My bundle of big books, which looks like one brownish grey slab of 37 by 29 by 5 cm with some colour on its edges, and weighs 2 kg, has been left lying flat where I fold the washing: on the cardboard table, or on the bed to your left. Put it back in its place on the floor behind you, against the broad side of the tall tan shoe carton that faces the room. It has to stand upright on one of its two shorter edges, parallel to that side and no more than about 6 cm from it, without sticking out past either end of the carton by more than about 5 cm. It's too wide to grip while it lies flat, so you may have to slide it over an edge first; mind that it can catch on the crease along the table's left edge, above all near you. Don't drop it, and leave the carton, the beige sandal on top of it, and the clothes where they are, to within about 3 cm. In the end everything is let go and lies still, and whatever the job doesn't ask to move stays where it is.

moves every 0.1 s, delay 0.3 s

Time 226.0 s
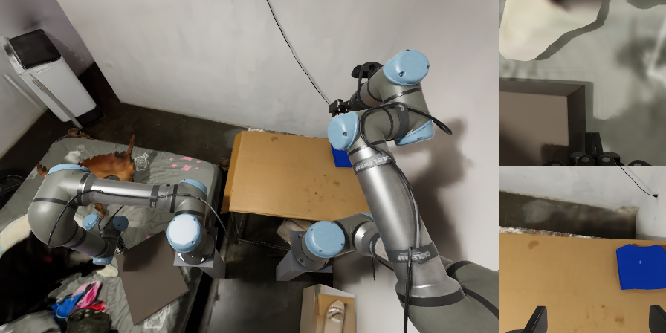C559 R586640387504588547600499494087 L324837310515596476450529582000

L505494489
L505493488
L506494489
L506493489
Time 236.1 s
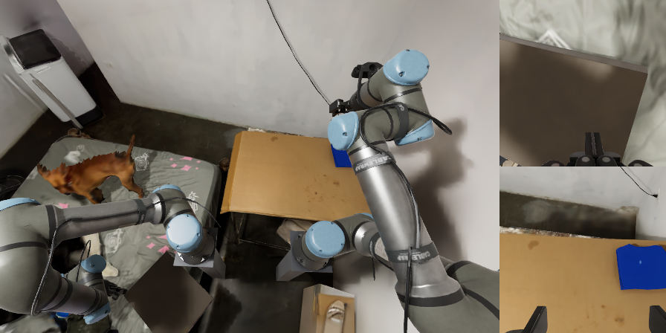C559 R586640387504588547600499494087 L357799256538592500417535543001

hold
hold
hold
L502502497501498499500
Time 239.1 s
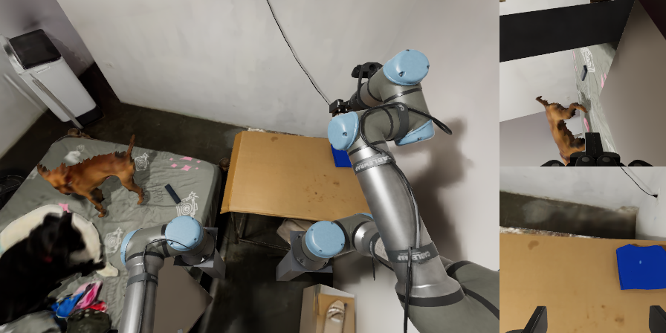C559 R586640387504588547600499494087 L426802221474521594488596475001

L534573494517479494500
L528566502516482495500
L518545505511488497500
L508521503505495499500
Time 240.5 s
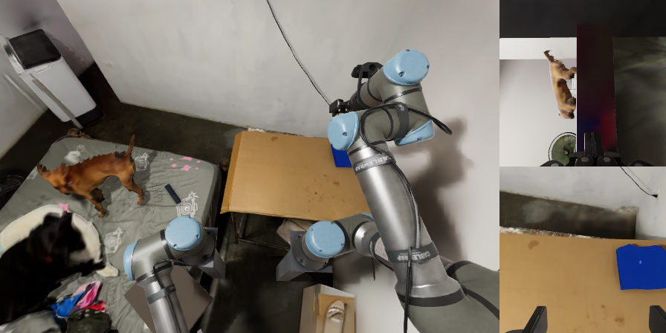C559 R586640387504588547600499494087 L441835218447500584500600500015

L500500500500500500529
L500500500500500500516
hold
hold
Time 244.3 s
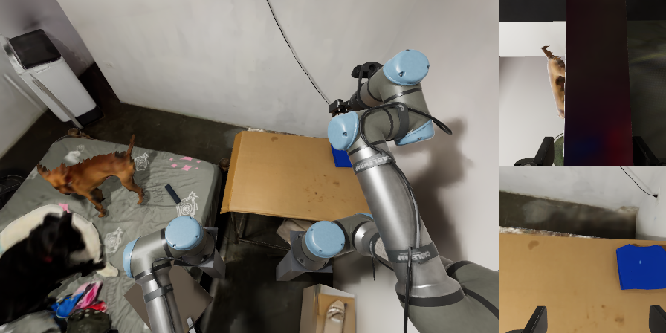C559 R586640387504588547600499494087 L427836232446499584500600501070

L498500501
L498500501
L498499501
hold
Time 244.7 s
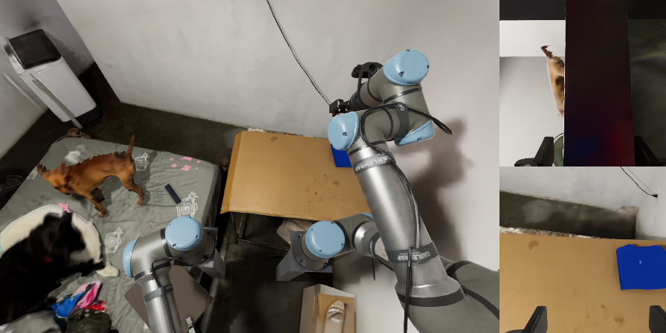C559 R586640387504588547600499494087 L426836233446499584500600500070

L499499500
hold
hold
hold
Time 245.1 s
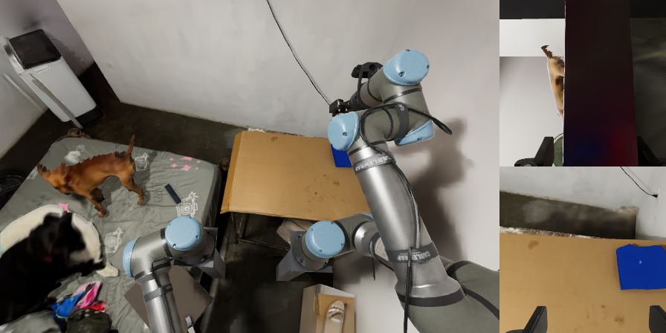C559 R586640387504588547600499494087 L426836233446499584500600501070

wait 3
L500500500500500500460
L500500500500500500460
L500500500500500500460
L500499500500500500460
L500499501500500500460
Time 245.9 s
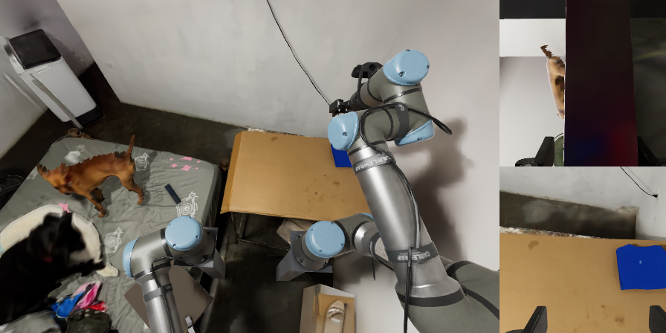C559 R586640387504588547600499494087 L426836233446500584500600500053

L500499501500500500460
L500500500500500500460
hold
hold
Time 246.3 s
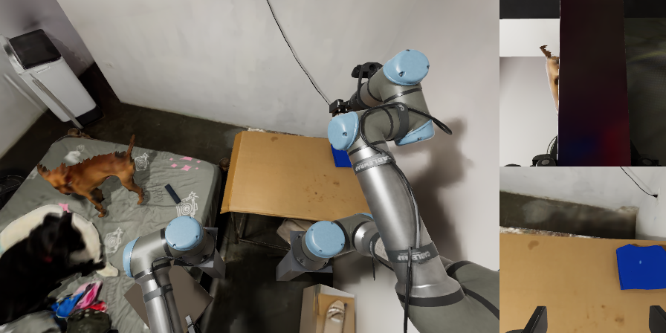C559 R586640387504588547600499494087 L426836233446500584500600500050

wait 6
L499495501499500498490
L499489501498500497490
L499484501496500496490
L499483500496500496490
L500483500496500495490
L500488499497500496490
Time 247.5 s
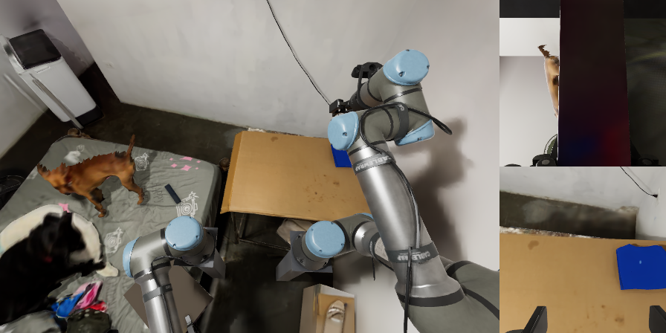C559 R586640387504588547600499494087 L426833233446503584503600498050

L500489499497500496490
L500488499497500496490
L499484500496500495490
L499484500496500495490
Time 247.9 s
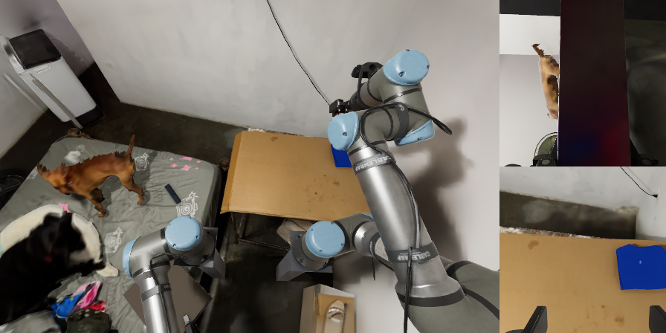C559 R586640387504588547600499494087 L425828233446509584508600494050

L499484500496500496490
L500484500496500496490
L500484500495500495490
L500486500496500496490
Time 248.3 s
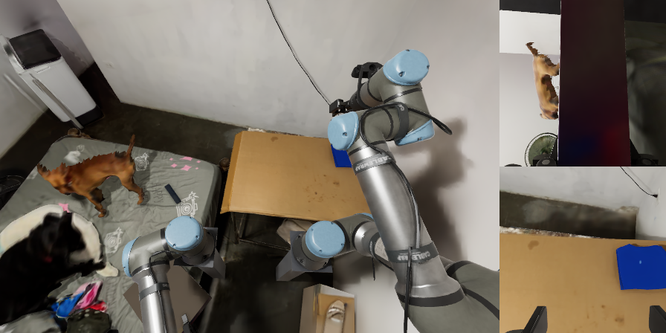C559 R586640387504588547600499494087 L425822234447516583513599490050

L499487500496500496490
L499486500496500496490
L498484501496500495490
L498485500496500495490
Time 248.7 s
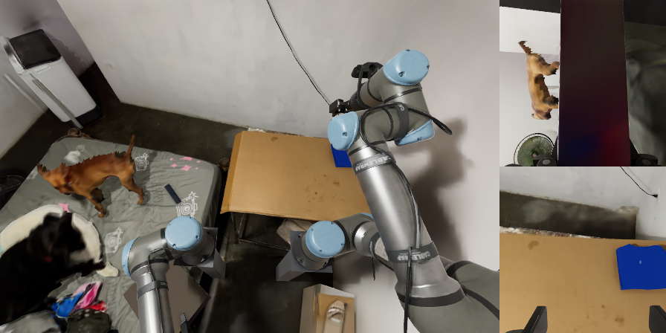C559 R586640387504588547600499494087 L424817234448522582518597486049

L498485501496500495490
L497484501495500495490
L498484501495500495490
L498488500496500496490
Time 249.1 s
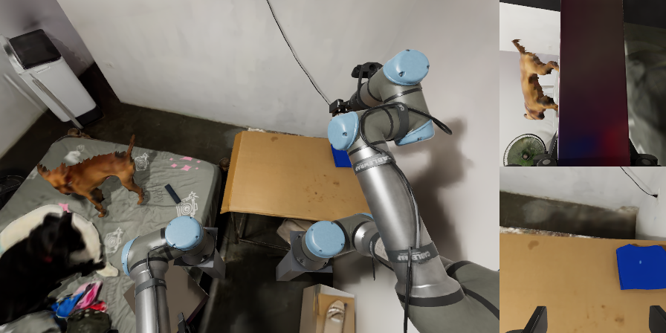C559 R586640387504588547600499494087 L423811235449529581524595481049

L498489500497500496490
L497488501497500496490
L497485502496500495490
L497484503495500495490
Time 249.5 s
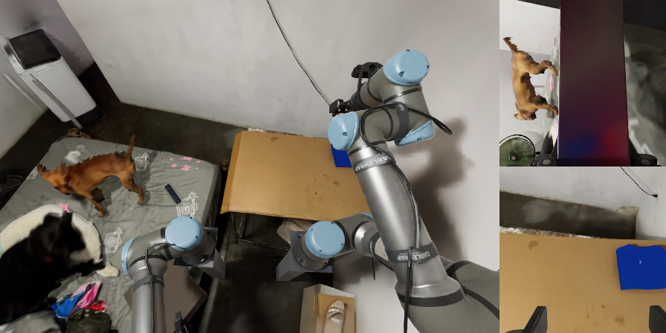C559 R586640387504588547600499494087 L422807236451535580529593477049

L497485502495500495490
L497485502495500495490
L497486501496500495490
L498490500497500497490
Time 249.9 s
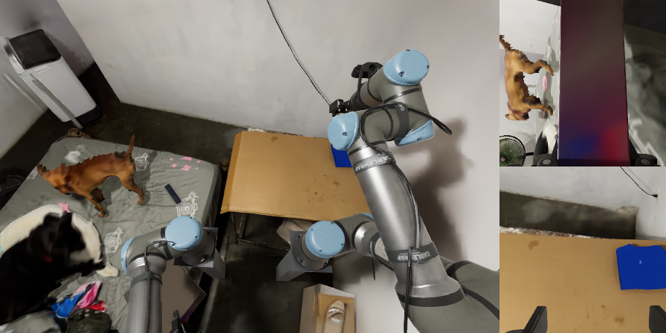C559 R586640387504588547600499494087 L421801237453541578534590473049

L497490501497500497490
L496489503496500496490
L495485504495500495490
L495486503495500495490
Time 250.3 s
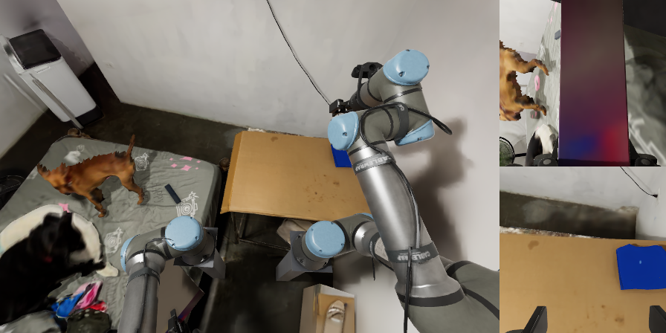C559 R586640387504588547600499494087 L420797238455546577538587470048

L496486502495500495490
L495486503495500495490
L496487503495500495490
L495487503495500495490
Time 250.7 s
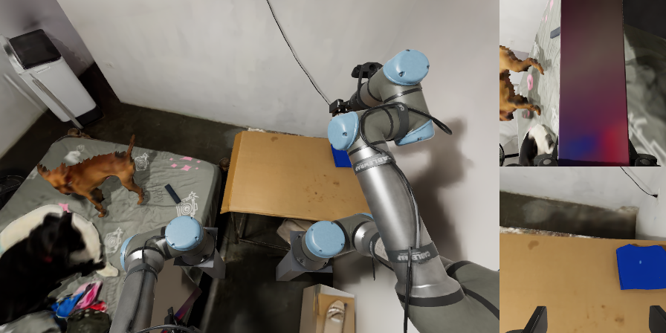C559 R586640387504588547600499494087 L418791240458552574543583465048

L494487503495500494490
L494487504495500494490
L494488504495500495490
L494488504495500495490
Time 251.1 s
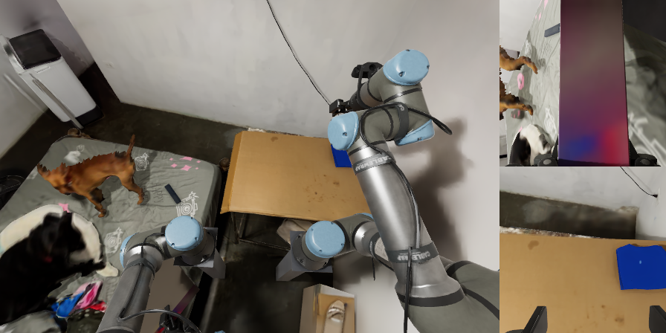C559 R586640387504588547600499494087 L416786241461559571548579461048

L493487504495501495490
L494488503495500495490
L494489503495500495490
L493490504495500495490
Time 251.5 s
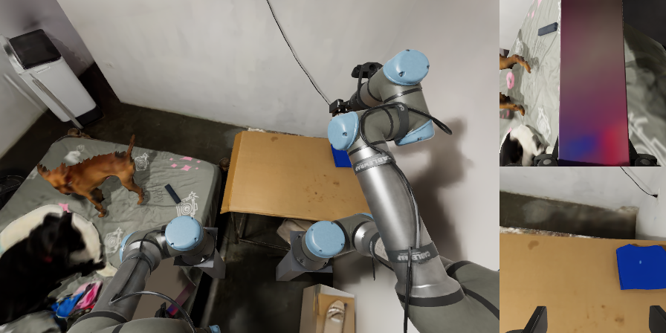C559 R586640387504588547600499494087 L413782243466565568553573457048

L492489505495500495490
L492489505495500495490
L492489505495500495490
L491489505495500494490
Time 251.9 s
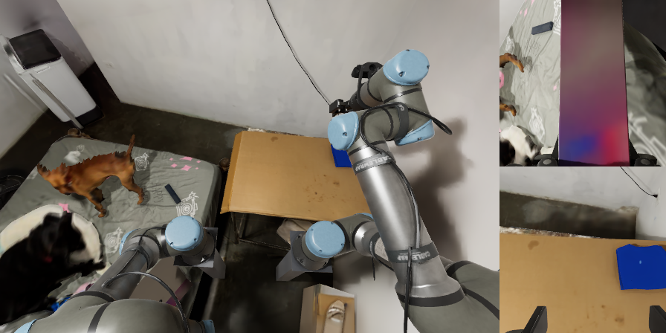C559 R586640387504588547600499494087 L410778246470570565558568454048

L494491503496500495490
L493492503496500495490
L491492503495500496490
L489491504494500495490
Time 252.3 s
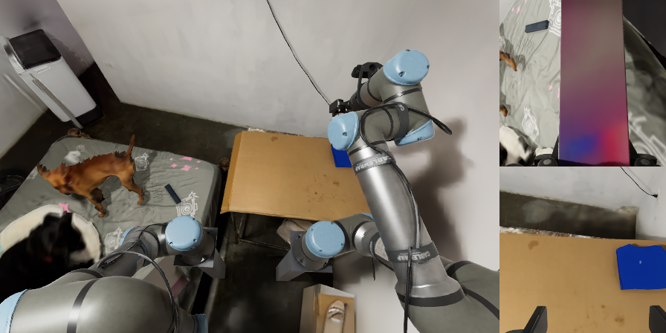C559 R586640387504588547600499494087 L407774248475575561562561451048

L489491503494500495490
L489491503495500494490
L489491504495500494490
L492493503496500496490
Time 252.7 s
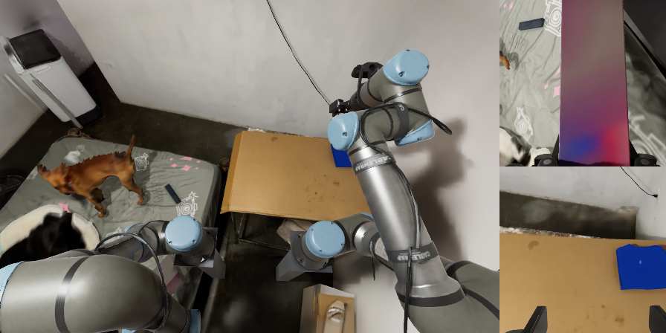C559 R586640387504588547600499494087 L404771250479579557565555448048

L491494503496500496490
L489493503496500496490
L486492505495500495490
L487492504494500495490
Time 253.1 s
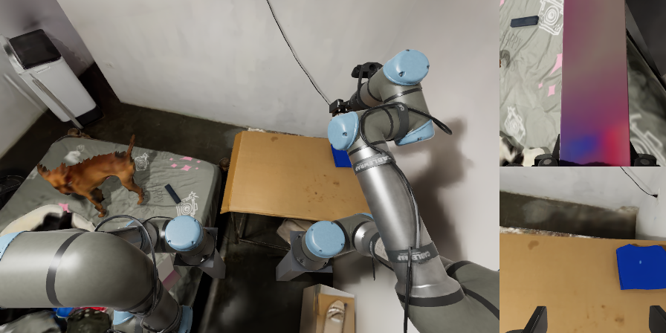C559 R586640387504588547600499494087 L400768251484583553568548445048

L487492504494500495490
L487492503495500494490
L490494502496500496490
L490494502496499496490
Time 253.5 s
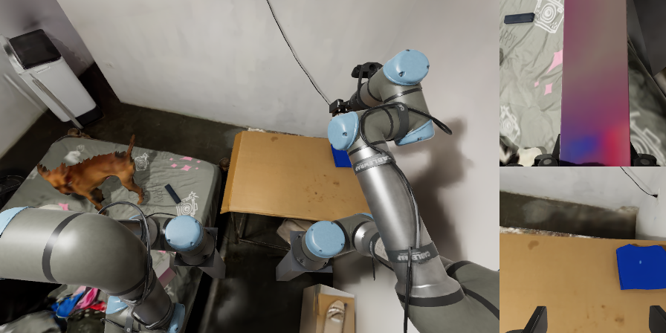C559 R586640387504588547600499494087 L395765253491587548571540442048

L489494501495499496490
L486492503495500495490
L486492503495500495490
L486492503495500495490
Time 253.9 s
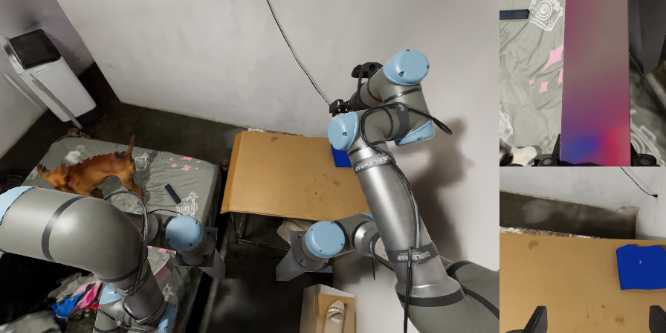C559 R586640387504588547600499494087 L392763254495589544573534441048

L486493504495500495490
L487493503496500496490
L488493502496500496490
L487492502496500496490
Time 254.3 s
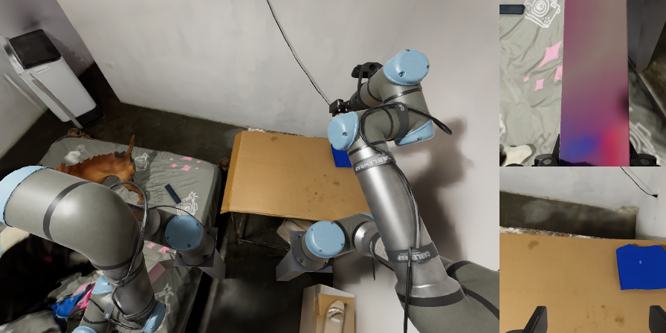C559 R586640387504588547600499494087 L387760256501592540575525439048

L486492502495500496490
L486491502496500496490
L487492502496500497490
L488493501496500497490
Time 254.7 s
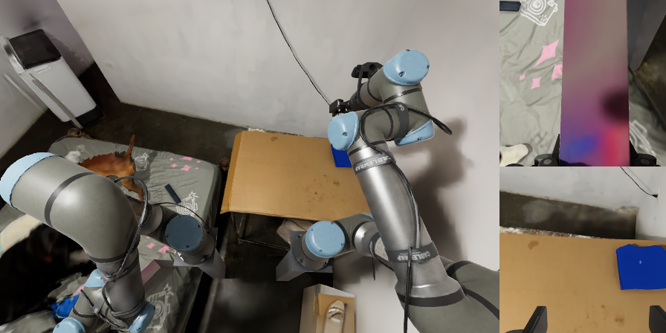C559 R586640387504588547600499494087 L382758257507593536576518438048

L489494501496500497490
L490494500497500497490
L491495501497500498490
L490494501497500497490
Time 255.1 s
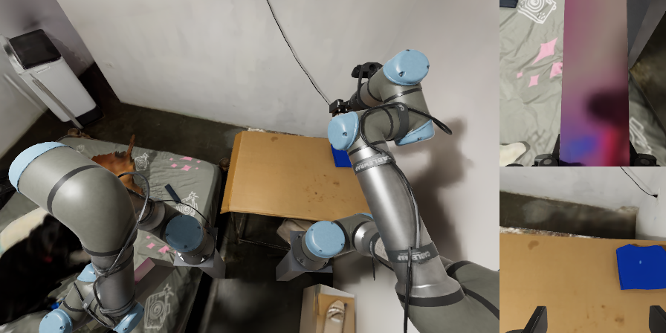C559 R586640387504588547600499494087 L378755258511594532577512437048

L487492501496500497490
L485490501495500496490
L486491503495500496490
L486491501495500496490
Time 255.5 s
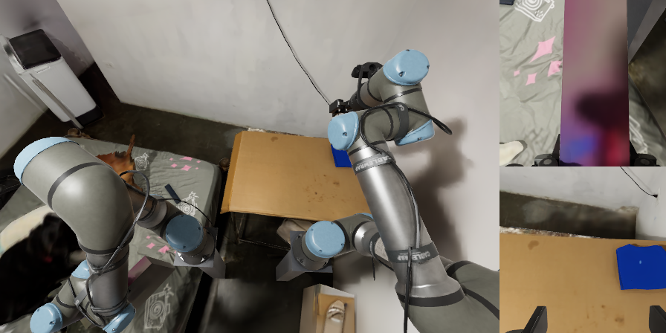C559 R586640387504588547600499494087 L375753259515595529577507437048

L491494500498500498490
L496498499
hold
hold
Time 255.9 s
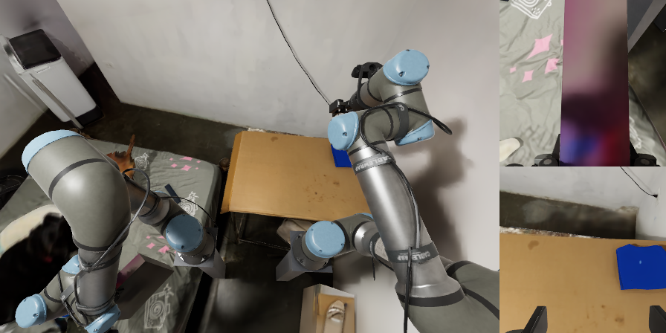C559 R586640387504588547600499494087 L371750260520595524577500437048

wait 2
L503500494
L508500490499499500490
L511500487
L511499488499498500490
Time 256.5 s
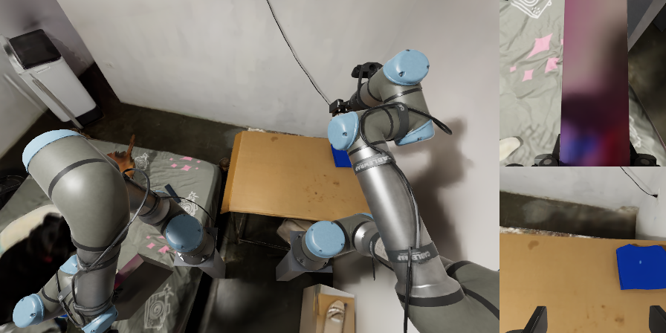C559 R586640387504588547600499494087 L371751260519595524578500437048

L510499487
L509499489
L509499489500499500490
L510499489
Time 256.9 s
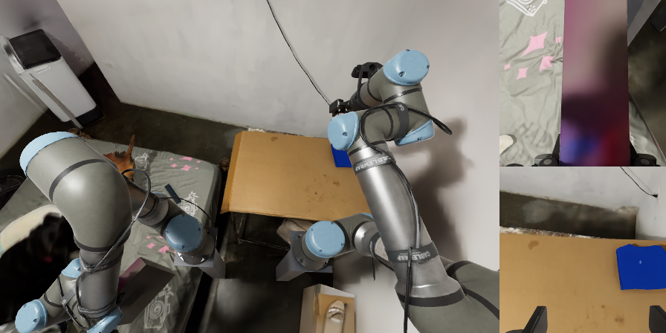C559 R586640387504588547600499494087 L375751256519595524579500438048

L511499488
L511499488500499500490
L511499488
L512499487
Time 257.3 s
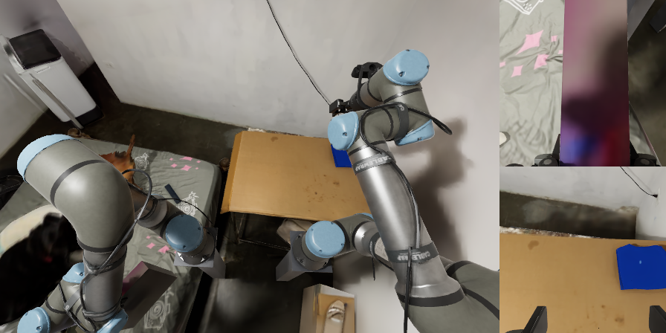C559 R586640387504588547600499494087 L378751252519595525579500439048

L512500488500499500490
L511500488
L511500489500498500490
L512499489
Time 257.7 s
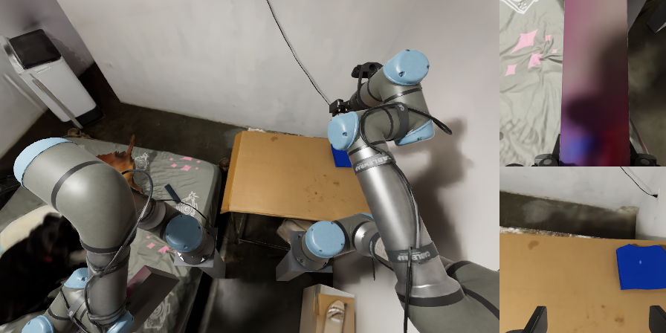C559 R586640387504588547600499494087 L383751247519595525580500440048

L513499490499498500490
L513499490
L513500490
L513500489500499500490
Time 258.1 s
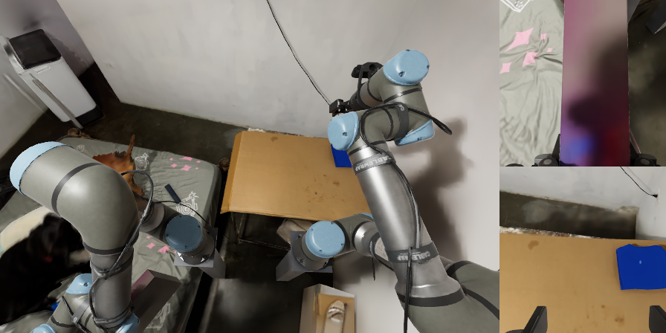C559 R586640387504588547600499494087 L387751244518595526581500442048

L513500489
L512499490500498500490
L513500491
L514500492
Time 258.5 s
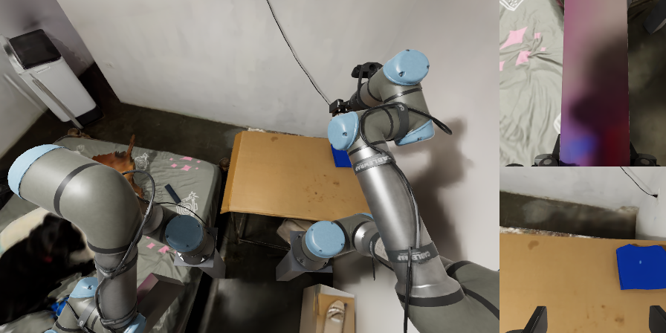C559 R586640387504588547600499494087 L392751240518595526582500443048

L515500492500499500490
L515500492
L515500493499498500490
L515500493
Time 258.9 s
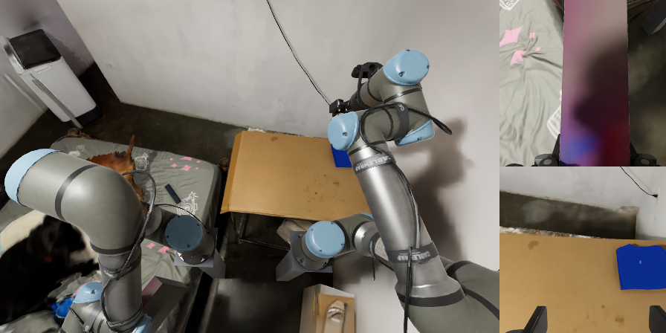C559 R586640387504588547600499494087 L397751238517595526583500444048

L515499492
L514500492500499500490
L515500493
L515500494500498500490
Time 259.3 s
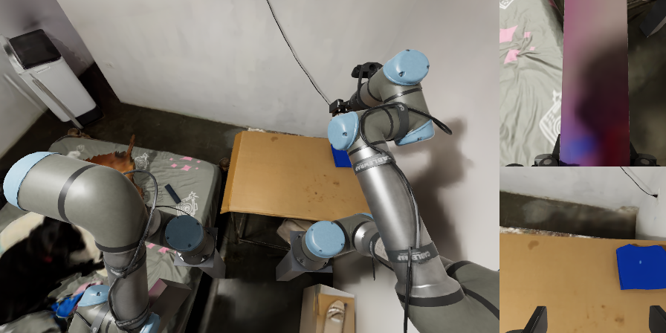C559 R586640387504588547600499494087 L402751235517595526584500446048

L517500495
L516500494
L516500495499499499490
L516500494
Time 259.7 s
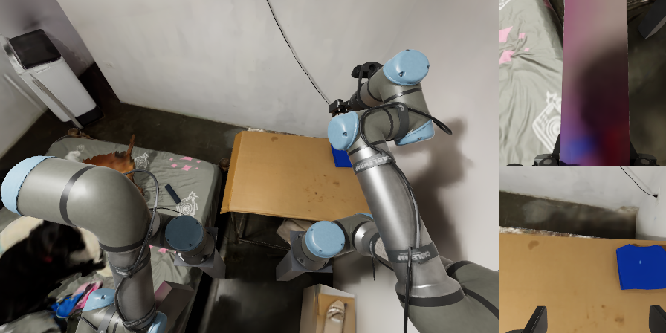C559 R586640387504588547600499494087 L407751233516595527585500447048

L516500495500498500490
L515500494
L515500496
L515501496499499499490
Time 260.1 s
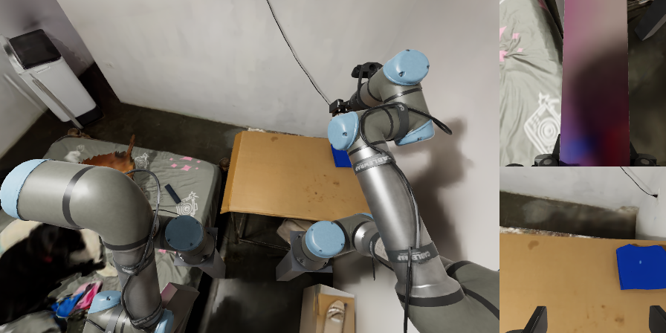C559 R586640387504588547600499494087 L413752232517595526586499448048

L517501496
L516501495499498500490
L517501496
L516501496
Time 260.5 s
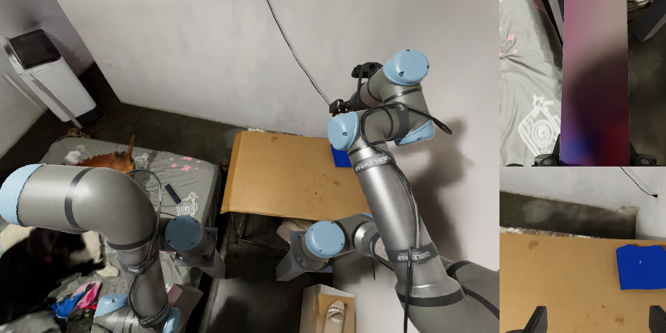C559 R586640387504588547600499494087 L419752230516595526587499450048

L516500496500499499490
L516500496
L516501496
L516502496500499500490
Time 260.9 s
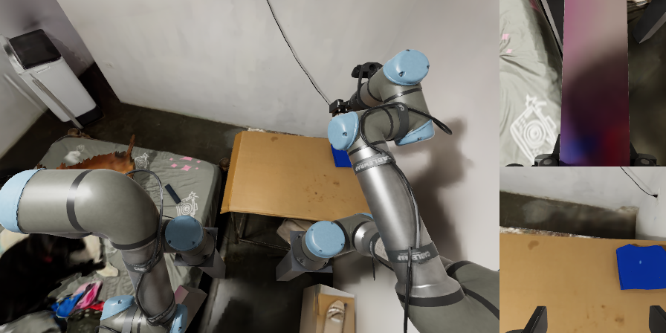C559 R586640387504588547600499494087 L425752229516595527587500451048

L516503497
L517503497500498500490
L517503497
L517503498
